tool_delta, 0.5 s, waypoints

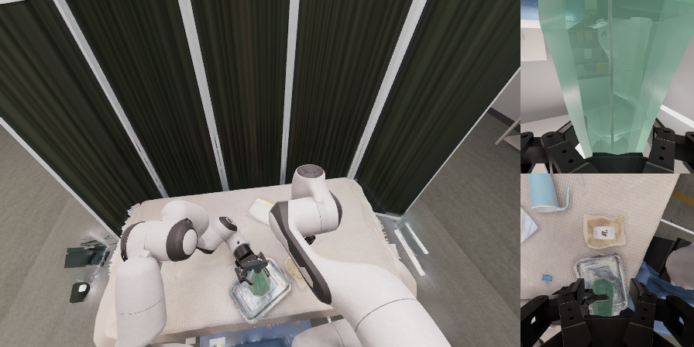R 113 751 386, -1 100 -6, 44 -5 -89, 53. L -36 947 305, 54 -12 -83, 84 0 54, 62. Camera 1107, -3 73 68, 100 4 0

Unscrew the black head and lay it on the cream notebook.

R342494517501498519501 L500499500500500500460
